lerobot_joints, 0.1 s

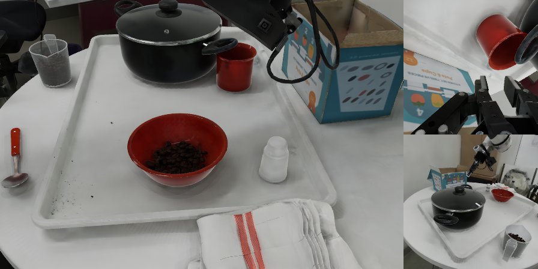R joints -41 81 62 -57 -29 116 -49, 784 -9 157, 8 57 -82, -72 60 35, 28. Camera 621 -675 442, 6 78 -62, 100 -7 0
{"j1.pos": -40.5, "j2.pos": 81.1, "j3.pos": 62.4, "j4.pos": -56.9, "j5.pos": -29.3, "j6.pos": 115.8, "j7.pos": -48.7, "grip.pos": 32}

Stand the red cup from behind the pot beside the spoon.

{"j1.pos": -37.9, "j2.pos": 82.8, "j3.pos": 60.4, "j4.pos": -54.0, "j5.pos": -27.9, "j6.pos": 115.7, "j7.pos": -48.2, "grip.pos": 32}
